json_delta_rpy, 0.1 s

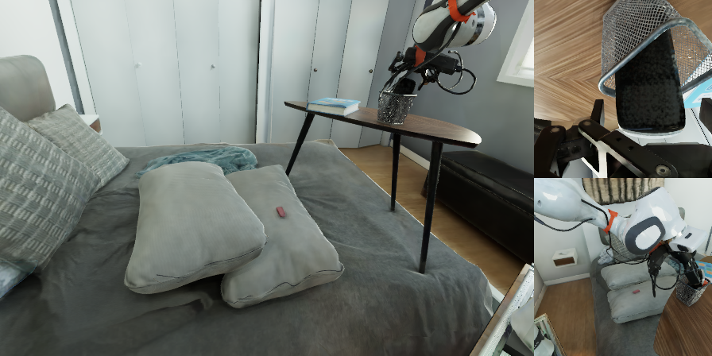R 582 -397 112, 42 -36 -83, 83 53 19, 89. Camera 87 623 231, 69 -58 -44, -63 -78 5

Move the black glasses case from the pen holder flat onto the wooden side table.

{}
